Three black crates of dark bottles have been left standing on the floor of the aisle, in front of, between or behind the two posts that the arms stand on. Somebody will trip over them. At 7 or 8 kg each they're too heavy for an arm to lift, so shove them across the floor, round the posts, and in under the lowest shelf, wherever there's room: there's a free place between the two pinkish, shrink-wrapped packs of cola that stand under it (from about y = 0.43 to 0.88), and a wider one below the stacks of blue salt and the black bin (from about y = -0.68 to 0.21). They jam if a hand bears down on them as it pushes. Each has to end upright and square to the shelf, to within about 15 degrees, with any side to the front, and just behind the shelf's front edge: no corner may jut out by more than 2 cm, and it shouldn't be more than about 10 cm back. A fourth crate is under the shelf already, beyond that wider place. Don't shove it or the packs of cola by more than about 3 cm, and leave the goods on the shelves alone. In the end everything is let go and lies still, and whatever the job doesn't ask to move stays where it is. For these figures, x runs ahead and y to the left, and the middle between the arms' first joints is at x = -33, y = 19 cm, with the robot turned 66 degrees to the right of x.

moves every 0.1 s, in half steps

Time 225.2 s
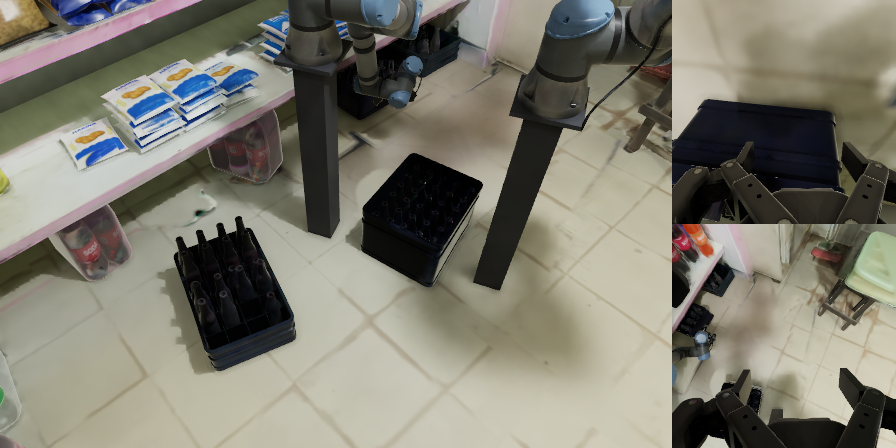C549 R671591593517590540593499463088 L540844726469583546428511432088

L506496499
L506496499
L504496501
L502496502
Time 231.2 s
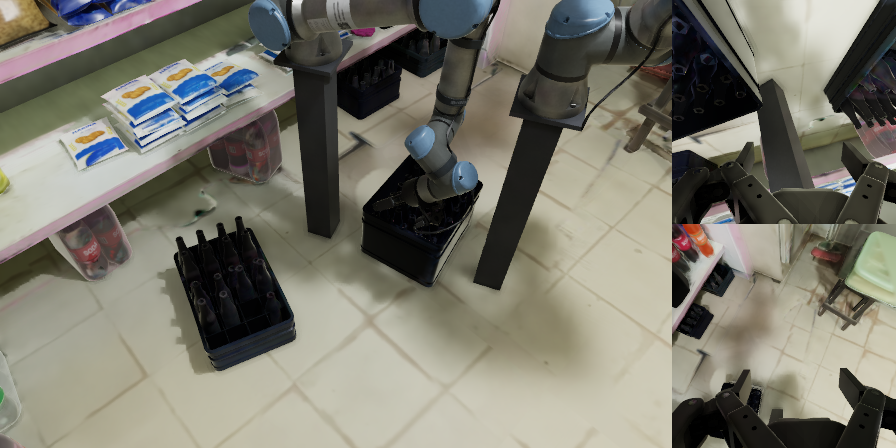C549 R671591593517590540593499463088 L528782510444573540425477438088

L507610341500510486500
L486614330500510488500
L466616319498510488500
L442616315498510488500
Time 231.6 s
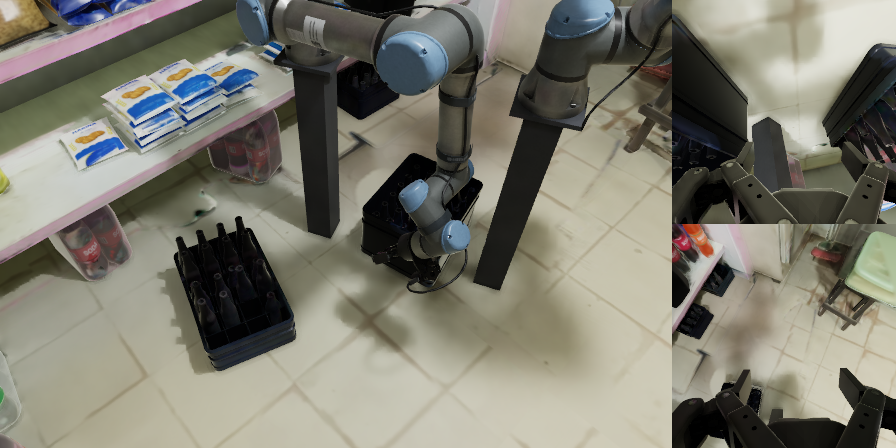C549 R671591593517590540593499463088 L526802479453577543420483443088

L413614316498510488500
L386610324498510490500
L364602335495508491500
L345594352495510493500
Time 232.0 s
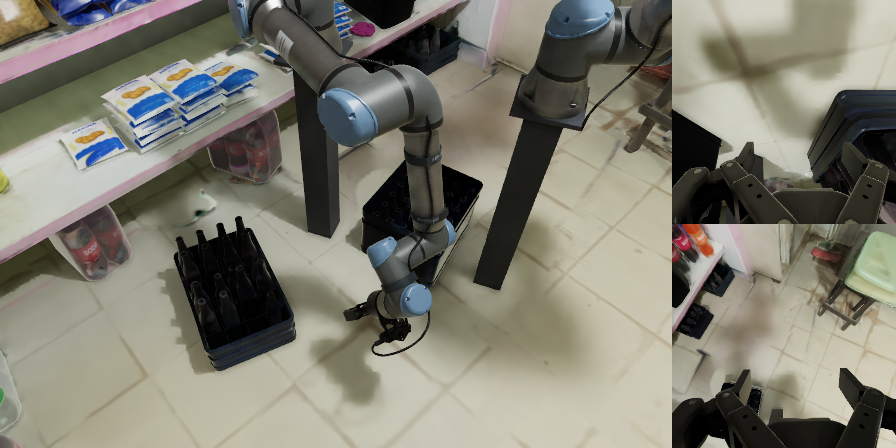C549 R671591593517590540593499463088 L505821447461581543415487448088

L334584371495510495500
L326578394497510495500
L323568416496508497500
L330556435498506498500
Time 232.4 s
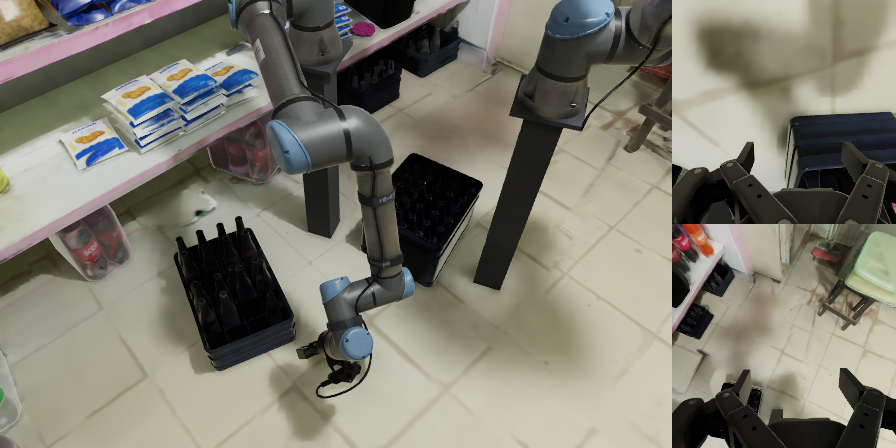C549 R671591593517590540593499463088 L475835428466583543412488454088

L341546453498506500500
L361538472498506500500
L383530484
L412522492
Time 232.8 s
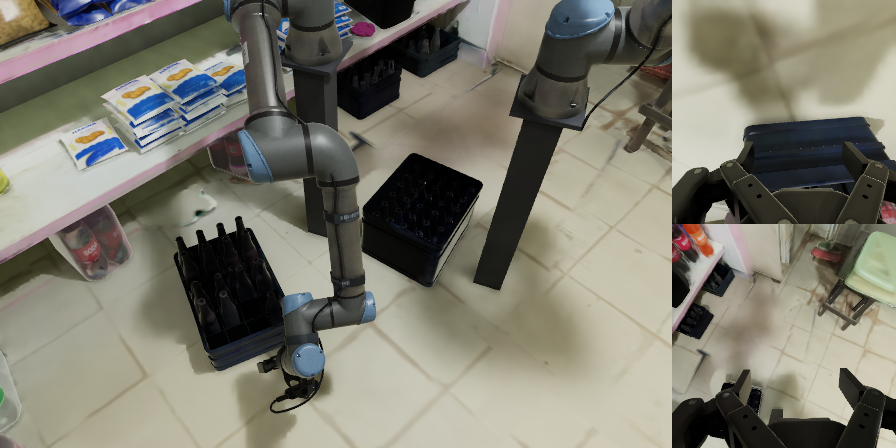C549 R671591593517590540593499463088 L451841422467584543411488457088

L446512496500502500500
L478506501
L494502501
hold
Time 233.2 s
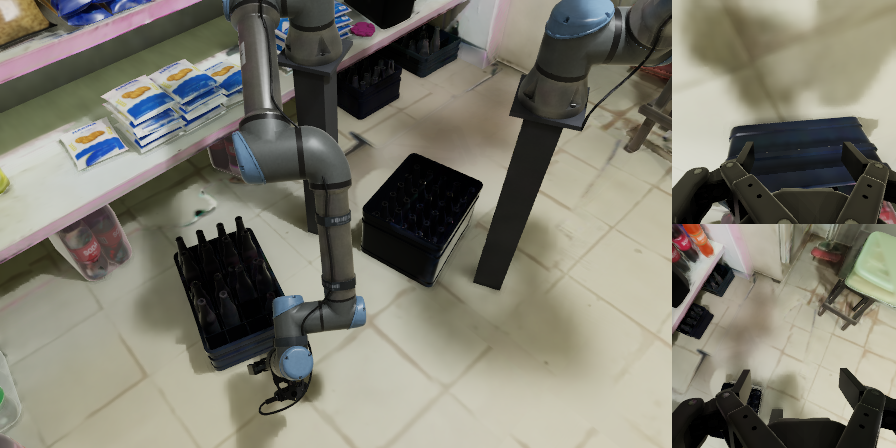C549 R671591593517590540593499463088 L446842422468584543410488457088

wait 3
L497510508
L494520513
L493526519500500498500
L493526519
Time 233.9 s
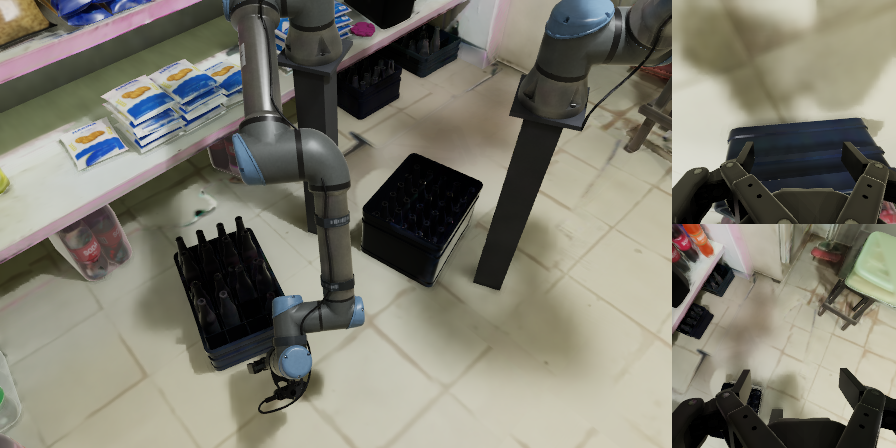C549 R671591593517590540593499463088 L445846424468584544410488458088

L493526519
L493528519500500498500
L493528517
L493526517
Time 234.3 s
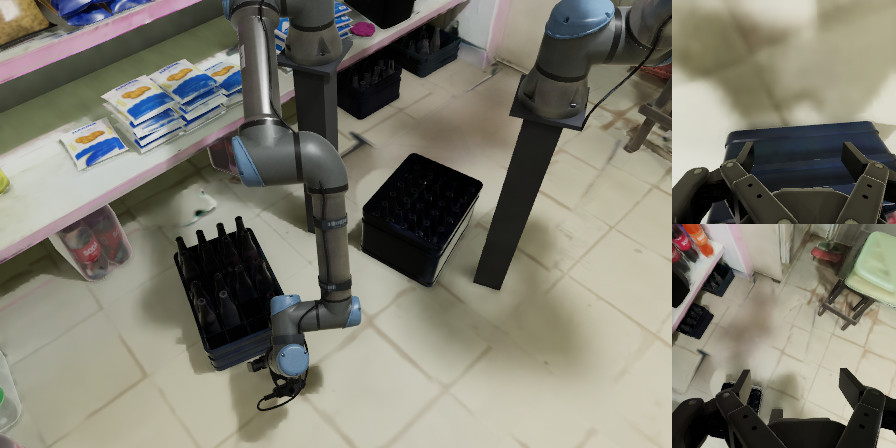C549 R671591593517590540593499463088 L444851428469584544410489458088

L494520511
L494518511500498498500
L494518511
L494520513
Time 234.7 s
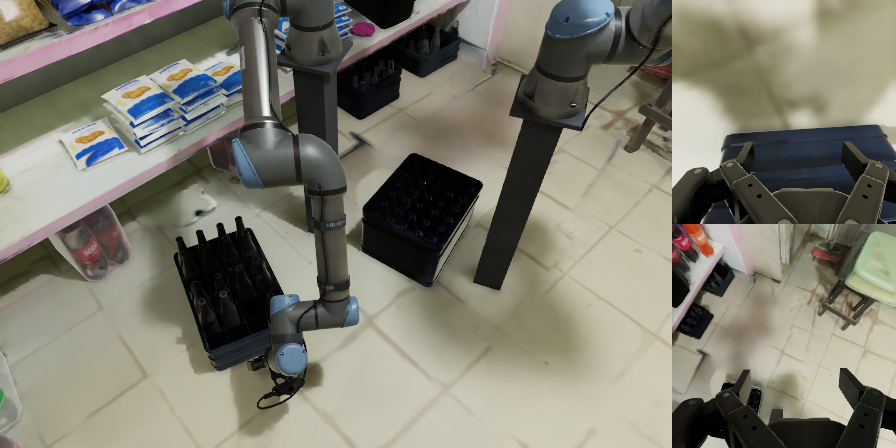C549 R671591593517590540593499463088 L443854430469585544410490457088

L496518512
L496516510
L496514510
L495512507500500498500
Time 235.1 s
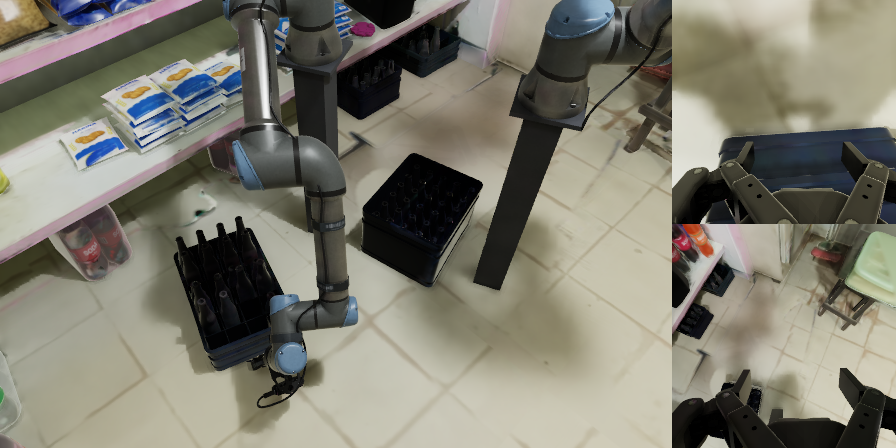C549 R671591593517590540593499463088 L442857432470585544410490457088

L496512510
L497510508
L497510506
L497508504
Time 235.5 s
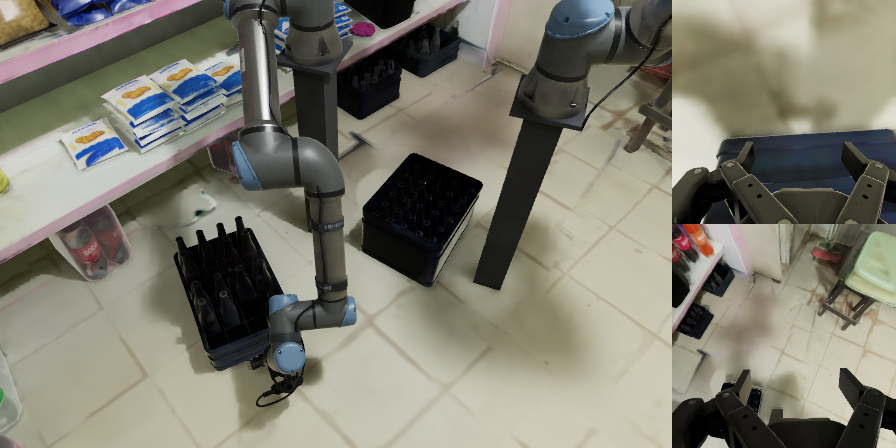C549 R671591593517590540593499463088 L442859433470585544410491457088

L497508506
L499506506
L497506504
L498506502
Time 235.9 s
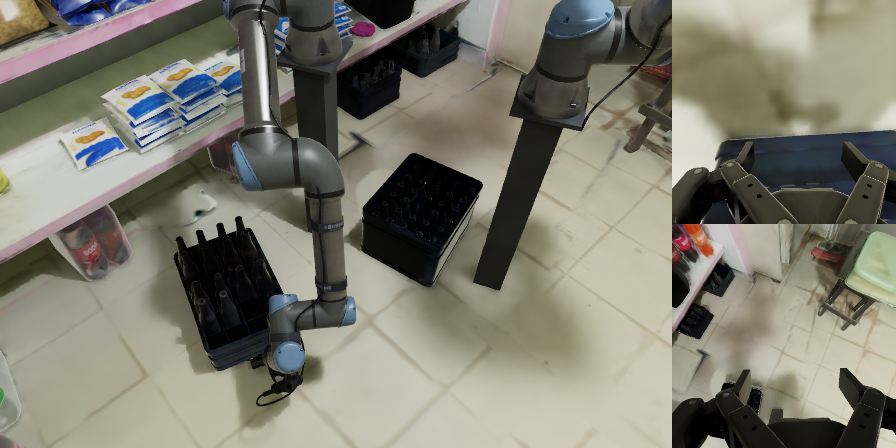C549 R671591593517590540593499463088 L442860434470585544410491457088

L498506502
L497504504
L497504504
L497504504
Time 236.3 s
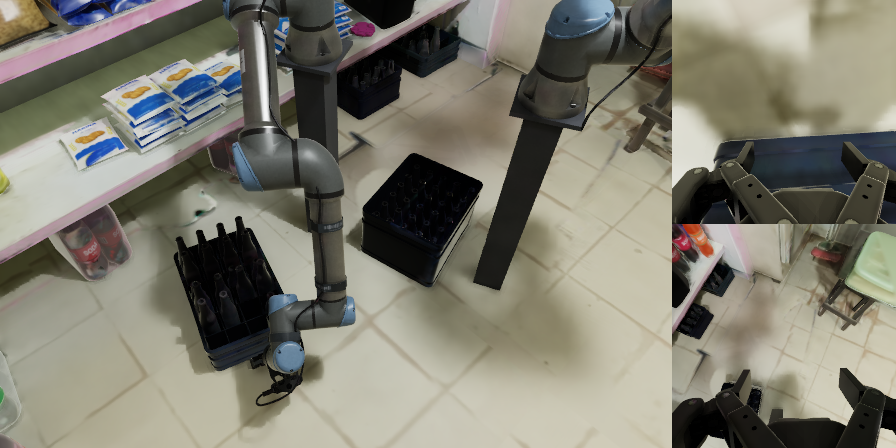C549 R671591593517590540593499463088 L441861435470585544410491457088

L500504502
L499504504502500498500
L498504502
L497506504
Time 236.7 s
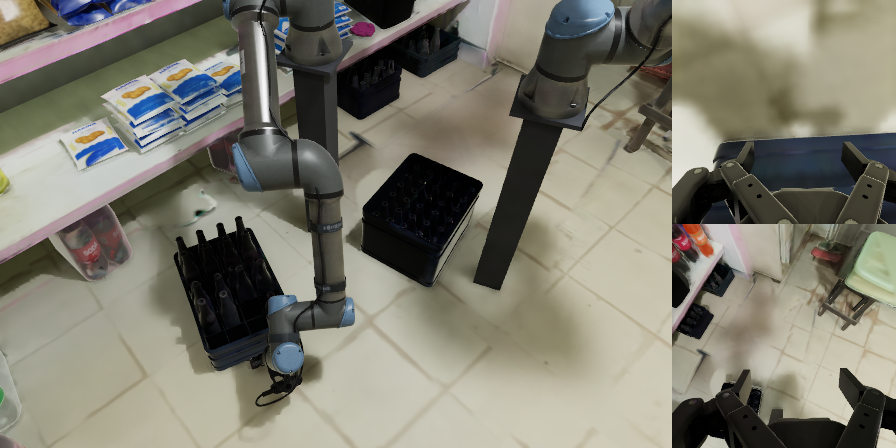C549 R671591593517590540593499463088 L441862435471585545410492457088

L497506504
L499504504
hold
hold
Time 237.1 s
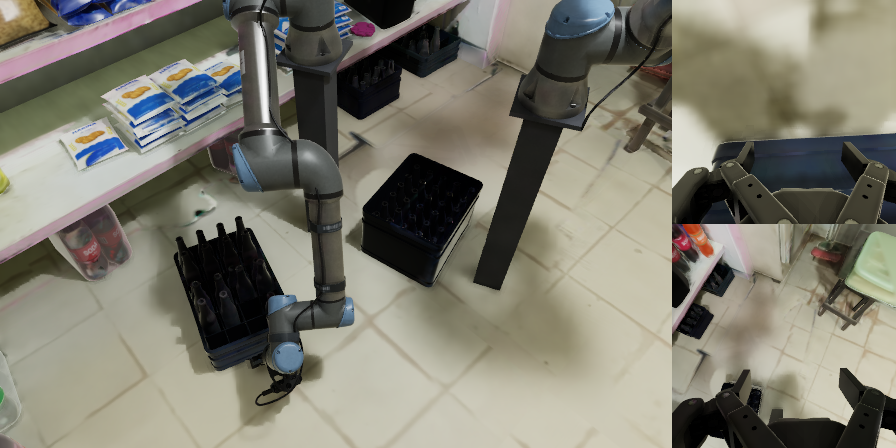C549 R671591593517590540593499463088 L441862436471584545410492457088

hold
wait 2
L497500504
L494500511
L493502517
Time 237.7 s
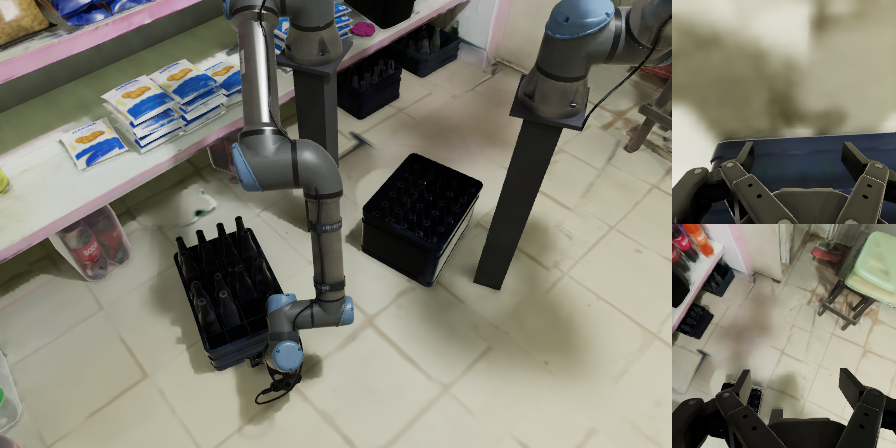C549 R671591593517590540593499463088 L440863438471584545410492457088

L493500517
L493502517
L493500517
L493500517
